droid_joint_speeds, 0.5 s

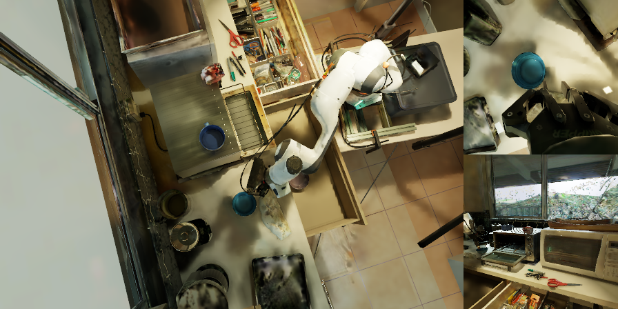R joints 10 35 30 -89 -36 138 -95, 658 425 342, 36 11 -93, -45 -85 -28, 37. Camera 796 507 1773, -3 -18 -98, -98 19 0

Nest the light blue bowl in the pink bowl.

[0.00, 0.06, 0.00, 0.09, 0.01, -0.03, -0.06, 0.59]
